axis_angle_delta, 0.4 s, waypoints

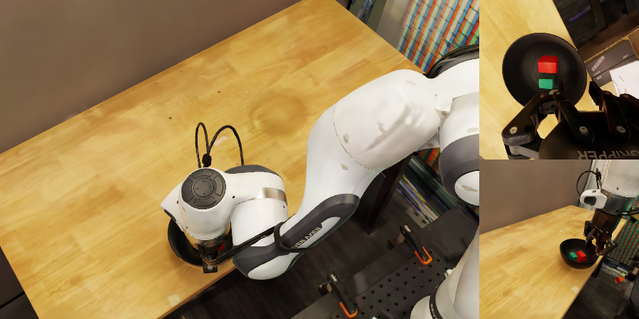R 372 349 103, 14 -6 -99, -89 42 -15, 42. Camera -84 556 1181, 48 -29 -83, -52 -86 0

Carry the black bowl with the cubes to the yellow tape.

position: -2.2 1.1 -0.4; rotation: -0.47 -0.88 0.04 3.0; gripper: 4.2
